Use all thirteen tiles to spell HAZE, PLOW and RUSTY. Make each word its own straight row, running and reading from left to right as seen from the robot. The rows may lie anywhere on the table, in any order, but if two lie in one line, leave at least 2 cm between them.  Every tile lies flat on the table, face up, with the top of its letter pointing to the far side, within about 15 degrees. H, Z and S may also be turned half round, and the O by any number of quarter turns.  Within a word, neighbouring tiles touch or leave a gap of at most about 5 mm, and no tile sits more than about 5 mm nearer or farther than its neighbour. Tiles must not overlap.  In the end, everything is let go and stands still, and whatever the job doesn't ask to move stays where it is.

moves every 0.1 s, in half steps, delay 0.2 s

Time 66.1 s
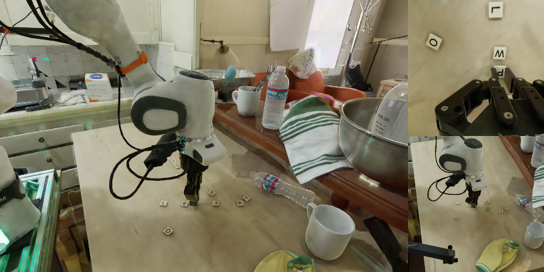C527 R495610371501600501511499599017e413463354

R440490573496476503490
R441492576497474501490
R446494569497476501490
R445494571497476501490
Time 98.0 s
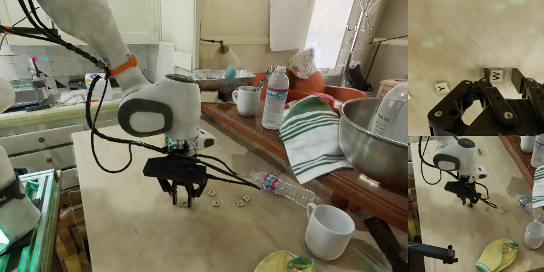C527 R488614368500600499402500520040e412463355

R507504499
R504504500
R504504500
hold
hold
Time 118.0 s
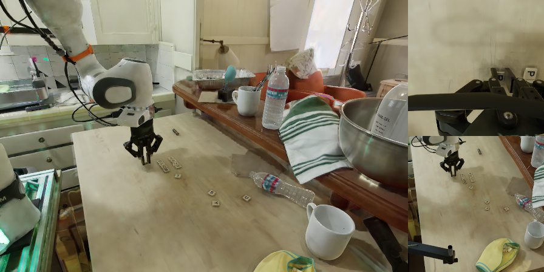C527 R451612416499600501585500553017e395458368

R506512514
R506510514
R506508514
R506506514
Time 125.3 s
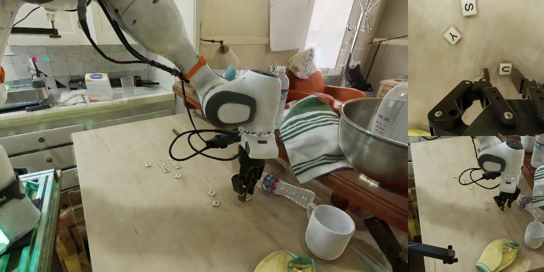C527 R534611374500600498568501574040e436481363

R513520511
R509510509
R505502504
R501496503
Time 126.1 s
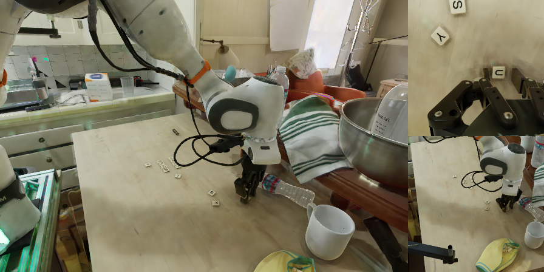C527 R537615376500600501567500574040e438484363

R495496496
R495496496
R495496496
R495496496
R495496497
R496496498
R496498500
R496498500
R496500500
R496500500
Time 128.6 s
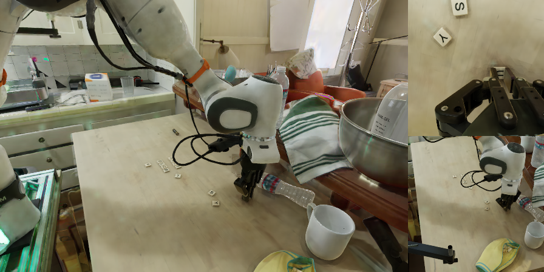C527 R536613376500600500567500574017e436483364

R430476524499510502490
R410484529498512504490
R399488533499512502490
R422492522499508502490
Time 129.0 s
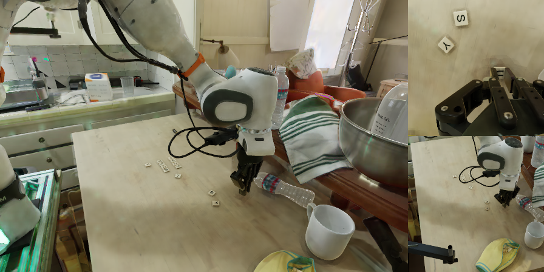C527 R531610379500600500569500572017e433479364

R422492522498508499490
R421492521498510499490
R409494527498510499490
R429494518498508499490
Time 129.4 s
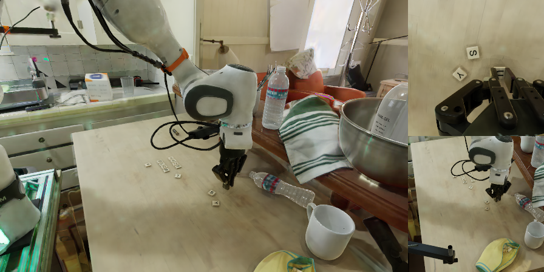C527 R519609384499600500572500570017e426473366

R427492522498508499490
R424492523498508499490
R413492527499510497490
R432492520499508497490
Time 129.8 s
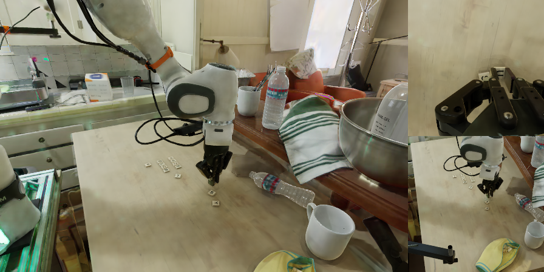C527 R507610389499600500574501567017e420469366

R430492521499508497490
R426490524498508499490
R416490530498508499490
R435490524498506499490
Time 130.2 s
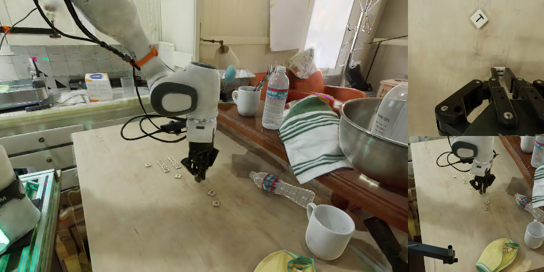C527 R498610392499600501577500564017e414466367

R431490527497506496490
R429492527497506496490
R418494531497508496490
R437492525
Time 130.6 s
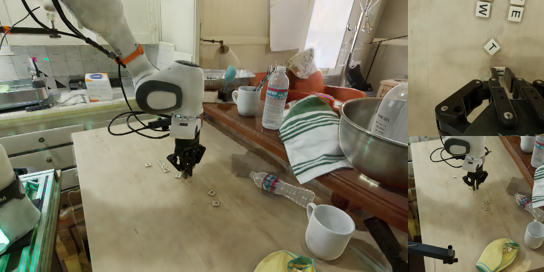C527 R487610396499600501579501561017e409463366

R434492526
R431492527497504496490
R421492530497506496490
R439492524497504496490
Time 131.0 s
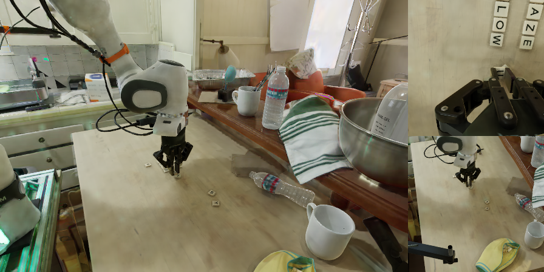C527 R475610401498600501581501558017e403461366

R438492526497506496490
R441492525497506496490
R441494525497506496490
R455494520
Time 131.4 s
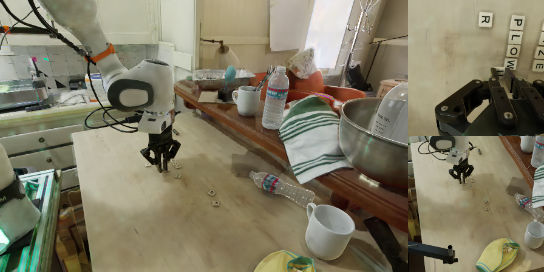C527 R466611405498600501583501556017e399459366

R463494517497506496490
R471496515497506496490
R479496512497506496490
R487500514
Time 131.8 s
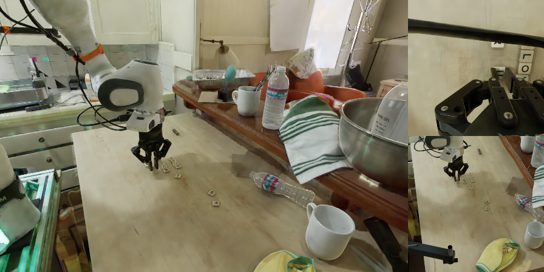C527 R458611407498600501585502553017e396458366

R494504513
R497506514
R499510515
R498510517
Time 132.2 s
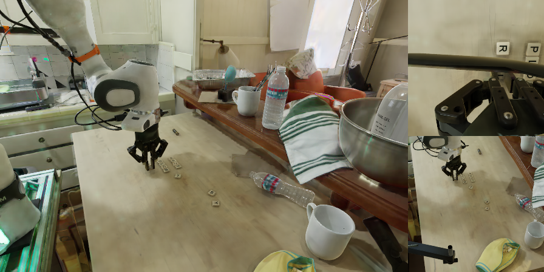C527 R456612408498600501586501551017e396458366

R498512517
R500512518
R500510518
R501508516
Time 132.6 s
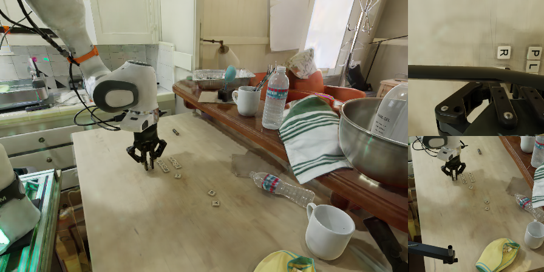C527 R455613409499600501586501551017e396458366

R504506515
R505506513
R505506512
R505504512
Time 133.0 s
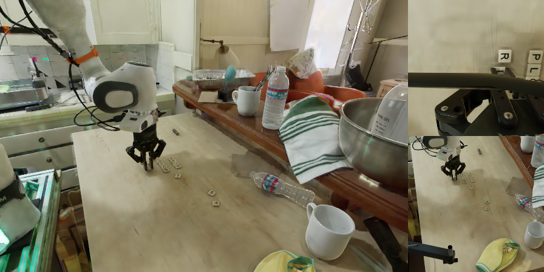C527 R455613410499600501586501551017e396459367

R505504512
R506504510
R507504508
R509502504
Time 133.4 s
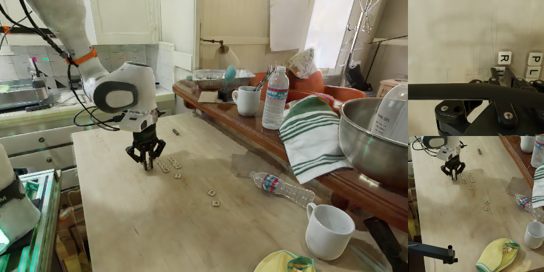C527 R454613411499600500586501552017e396459367

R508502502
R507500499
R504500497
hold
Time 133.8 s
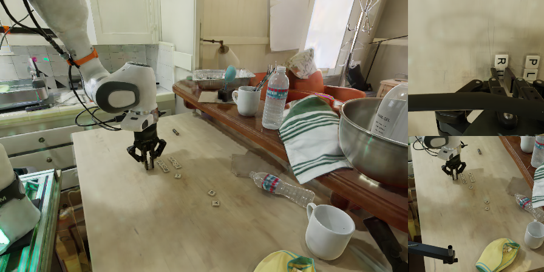C527 R455614412500600500586500552017e397459368

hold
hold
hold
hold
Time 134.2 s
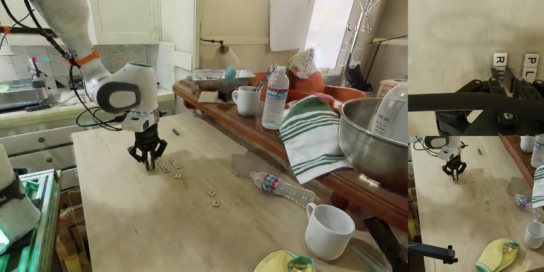C527 R455614412500600500586500552017e398459368

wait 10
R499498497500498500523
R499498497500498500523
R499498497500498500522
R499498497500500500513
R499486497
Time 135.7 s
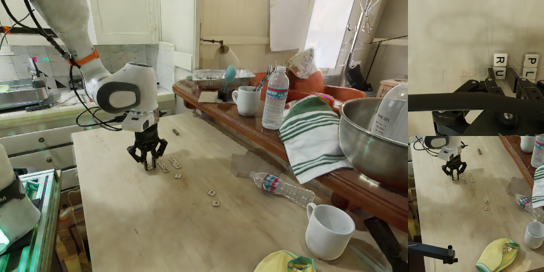C527 R455614412500600500586501552035e398459368

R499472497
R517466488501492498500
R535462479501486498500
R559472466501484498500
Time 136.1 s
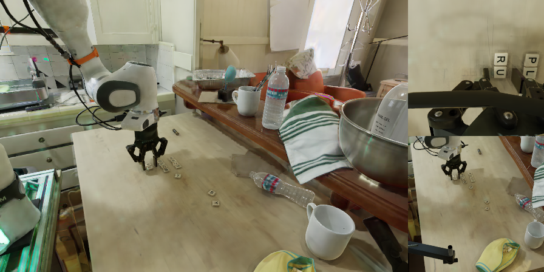C527 R456612411500600499585501553039e396459366

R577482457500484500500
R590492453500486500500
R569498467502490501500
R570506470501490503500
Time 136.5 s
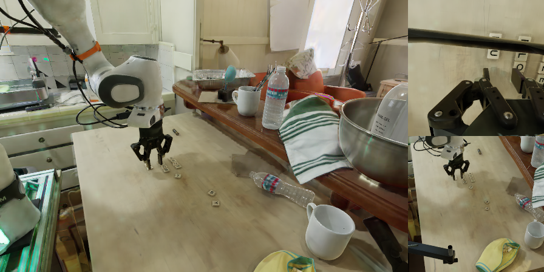C527 R464608405501600500581500559039e396458364

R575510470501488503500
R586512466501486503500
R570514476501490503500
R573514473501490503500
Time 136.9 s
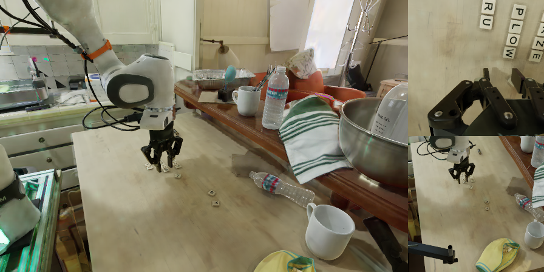C527 R475607398501600499577499564039e399459364

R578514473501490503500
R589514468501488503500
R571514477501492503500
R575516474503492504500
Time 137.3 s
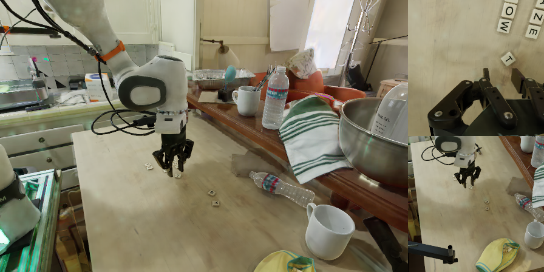C527 R483607393501600499573500568039e404460364

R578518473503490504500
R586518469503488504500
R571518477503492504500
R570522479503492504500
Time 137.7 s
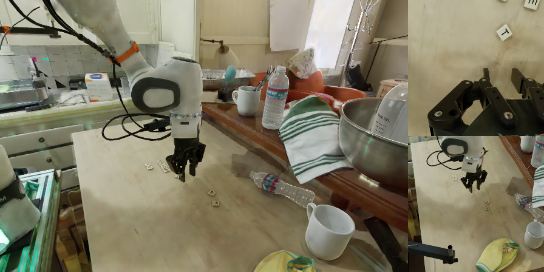C527 R493607388501600499569500572039e409463364

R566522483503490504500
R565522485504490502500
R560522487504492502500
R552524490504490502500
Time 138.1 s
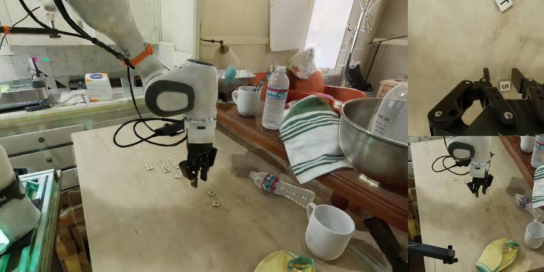C527 R502607383501600498565501576039e414465363

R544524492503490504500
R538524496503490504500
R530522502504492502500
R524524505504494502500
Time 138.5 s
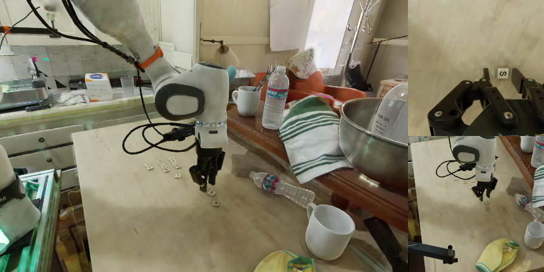C527 R508609379501600498561501579039e418467363

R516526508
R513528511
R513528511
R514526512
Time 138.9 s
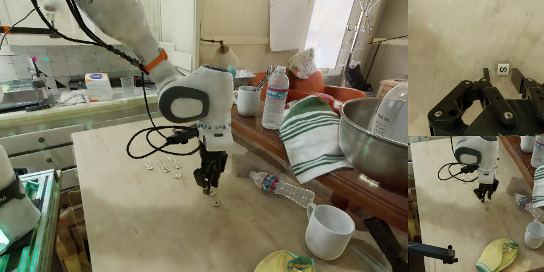C527 R508610379500600498559502581039e420469363

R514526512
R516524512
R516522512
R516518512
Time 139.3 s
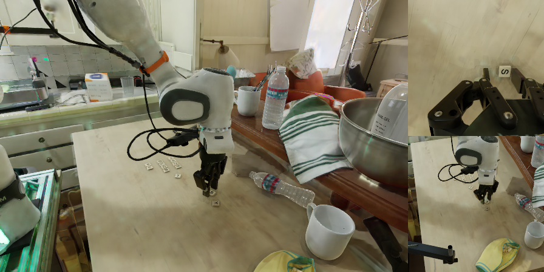C527 R508612379499600498559502581039e421469364

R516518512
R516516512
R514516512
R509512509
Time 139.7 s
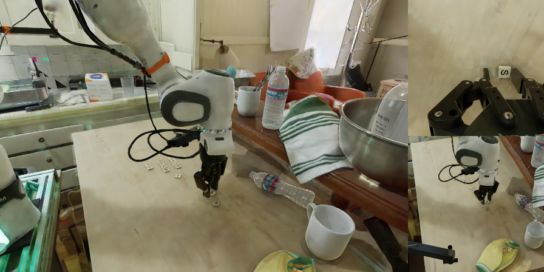C527 R509613379499600499559501581039e422470364

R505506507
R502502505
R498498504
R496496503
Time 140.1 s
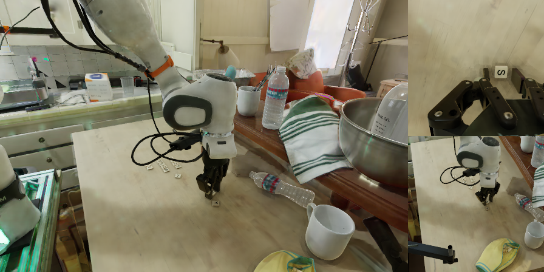C527 R510615380500600500559500581039e424471364

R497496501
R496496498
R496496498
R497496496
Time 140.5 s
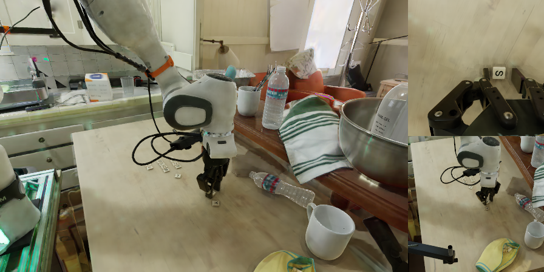C527 R511614381500600500559500581039e424471365

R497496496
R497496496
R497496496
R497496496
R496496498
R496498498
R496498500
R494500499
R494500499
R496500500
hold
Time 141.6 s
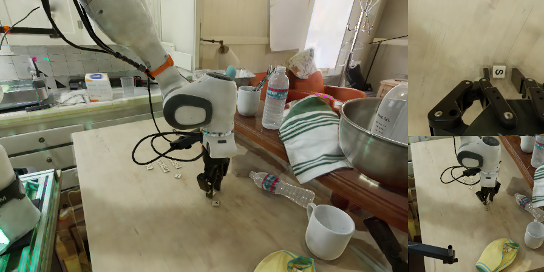C527 R510614380500600500559500581039e424471365

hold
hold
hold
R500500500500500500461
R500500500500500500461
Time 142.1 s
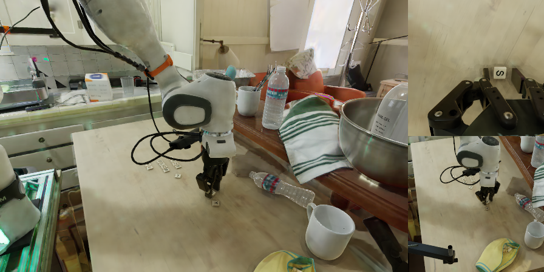C527 R510614380500600500559500581039e423471365

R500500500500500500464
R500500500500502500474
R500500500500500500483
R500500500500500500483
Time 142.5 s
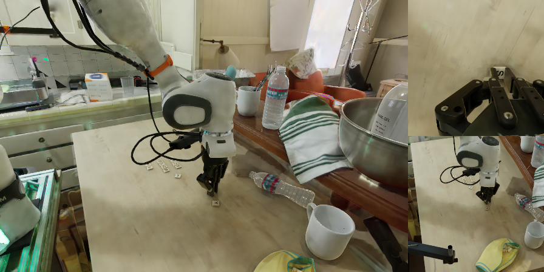C527 R510614380500600500559500581017e423471364

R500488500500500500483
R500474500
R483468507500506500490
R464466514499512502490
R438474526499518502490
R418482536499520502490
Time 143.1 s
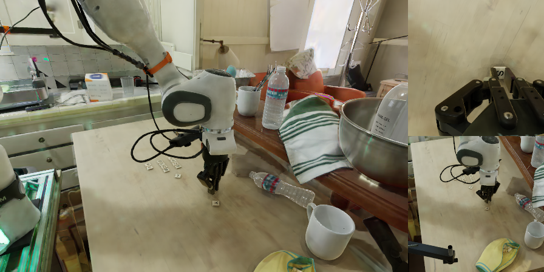C527 R510611381501600500560499580017e421469364

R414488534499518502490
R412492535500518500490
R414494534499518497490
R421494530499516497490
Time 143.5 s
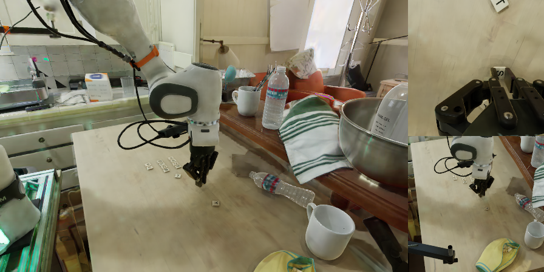C527 R496609388499600500567501574017e413465365

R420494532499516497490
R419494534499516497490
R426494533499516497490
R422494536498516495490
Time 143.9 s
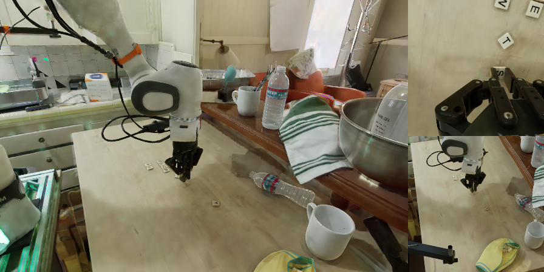C527 R485609392498600500572501569017e407462365

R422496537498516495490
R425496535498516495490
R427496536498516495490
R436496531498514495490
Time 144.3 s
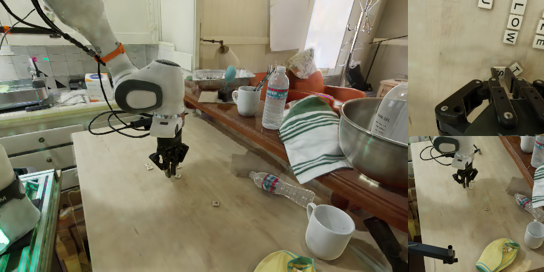C527 R471610398498600500578501562017e401460365

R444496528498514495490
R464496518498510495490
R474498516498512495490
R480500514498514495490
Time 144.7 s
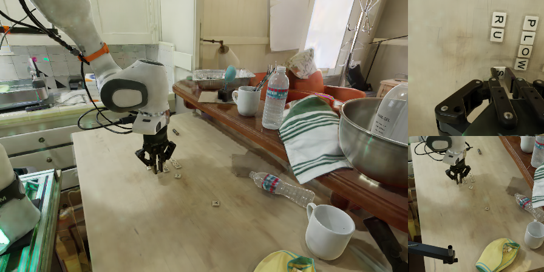C527 R462610402498600500582501557017e397458364

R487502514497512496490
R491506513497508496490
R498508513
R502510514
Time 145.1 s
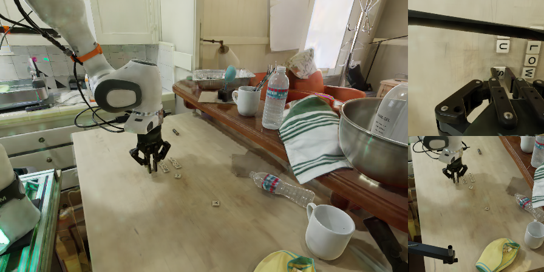C527 R459611403498600500585502552017e395458364

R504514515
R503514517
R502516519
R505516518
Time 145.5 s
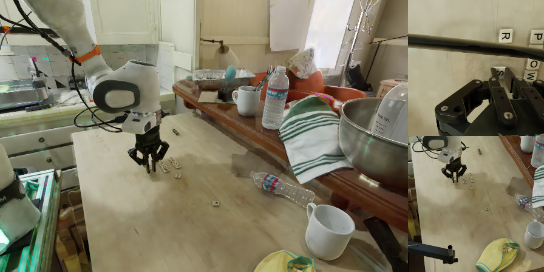C527 R458612404498600500586501551017e396458365

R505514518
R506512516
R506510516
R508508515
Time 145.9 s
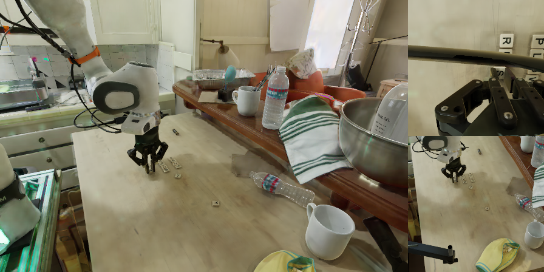C527 R457613405498600500586501551017e396458365

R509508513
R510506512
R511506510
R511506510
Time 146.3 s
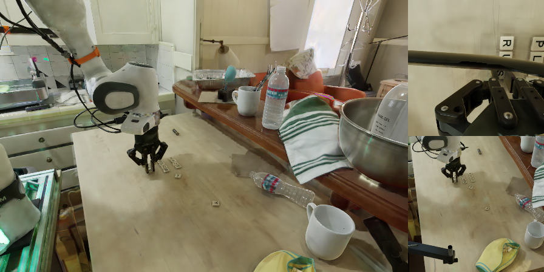C527 R457613406498600500586501551017e396458366

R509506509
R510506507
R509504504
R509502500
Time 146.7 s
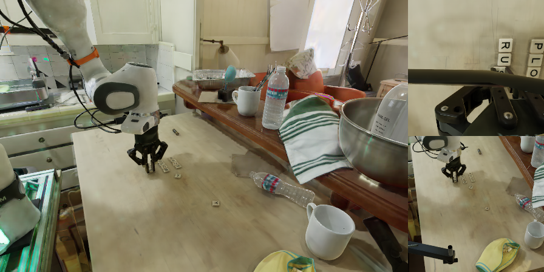C527 R457614407500600499586501552017e397459366

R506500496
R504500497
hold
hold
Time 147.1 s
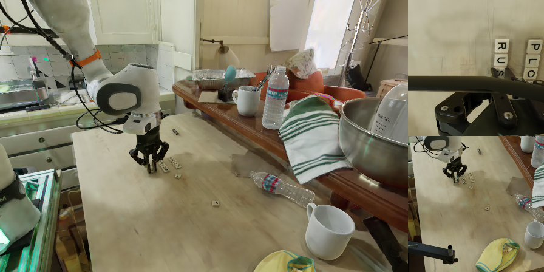C527 R458614407500600499586501551017e398459367

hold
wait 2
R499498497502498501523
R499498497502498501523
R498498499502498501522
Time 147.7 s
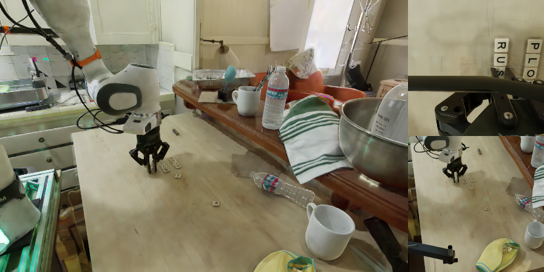C527 R458614407500600499586501551022e398459367

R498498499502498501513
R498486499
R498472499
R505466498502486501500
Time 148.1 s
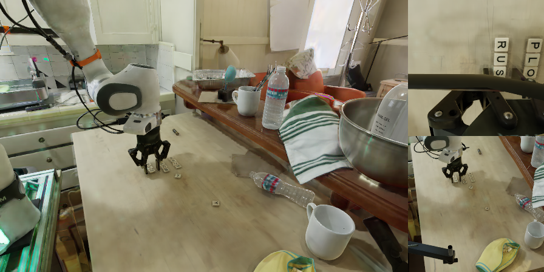C527 R458614407500600499585501552040e398459366

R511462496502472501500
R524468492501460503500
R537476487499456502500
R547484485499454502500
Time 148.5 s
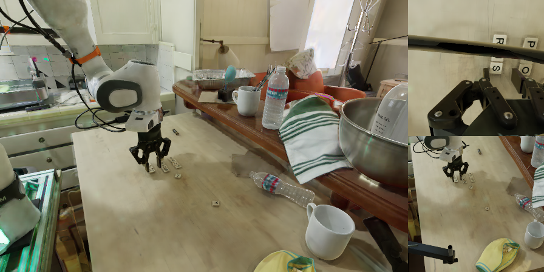C527 R461610407501600500577499564040e397458365

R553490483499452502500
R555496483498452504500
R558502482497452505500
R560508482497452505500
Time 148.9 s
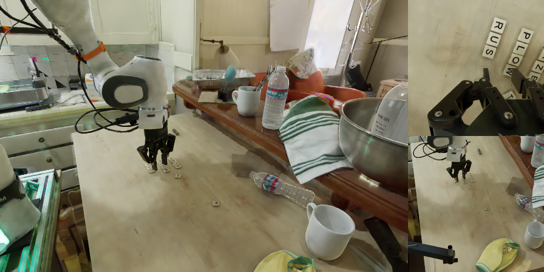C527 R469608404502600500559498581040e398459365

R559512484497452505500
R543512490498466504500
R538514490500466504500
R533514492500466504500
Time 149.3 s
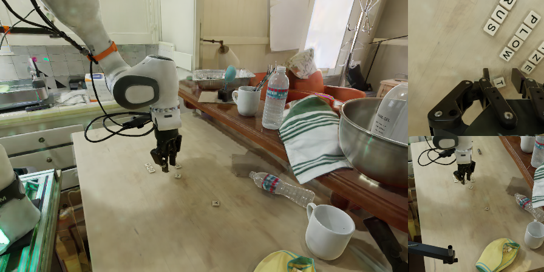C527 R476608402502600500540499592040e402460365

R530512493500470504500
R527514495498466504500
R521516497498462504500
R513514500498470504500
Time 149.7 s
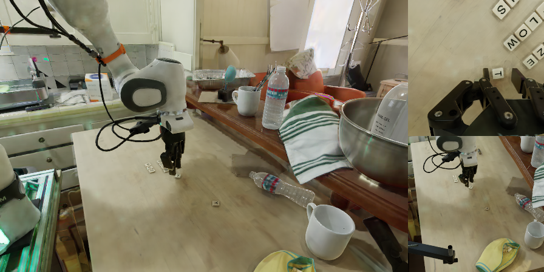C527 R481610401502600500523499597040e405461366

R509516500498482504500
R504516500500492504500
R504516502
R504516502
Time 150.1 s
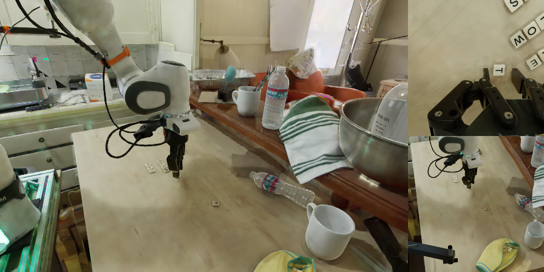C527 R482611401501600500514500599040e407462367

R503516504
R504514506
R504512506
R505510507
